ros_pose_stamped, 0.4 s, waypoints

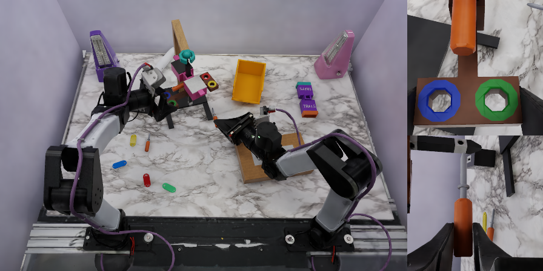R 345 -3 120, 80 59 -14, 4 -27 -96, 13. L 395 162 176, 51 -81 -30, -85 -53 -1, 70. Camera -175 60 936, 50 -1 -87, 0 -100 1
right_pose: {position: {x: 0.3448, y: -0.0034, z: 0.1203}, orientation: {x: -0.709, y: 0.255, z: -0.366, w: 0.546}}
right_gripper: {position: 0.0126}
left_pose: {position: {x: 0.3949, y: 0.1615, z: 0.1759}, orientation: {x: 0.703, y: -0.393, z: 0.520, w: 0.284}}
left_gripper: {position: 0.0700}

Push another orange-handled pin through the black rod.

right_pose: {position: {x: 0.3448, y: -0.0034, z: 0.1200}, orientation: {x: -0.709, y: 0.255, z: -0.366, w: 0.546}}
right_gripper: {position: 0.0000}
left_pose: {position: {x: 0.3905, y: 0.1612, z: 0.1877}, orientation: {x: 0.698, y: -0.396, z: 0.523, w: 0.286}}
left_gripper: {position: 0.0579}
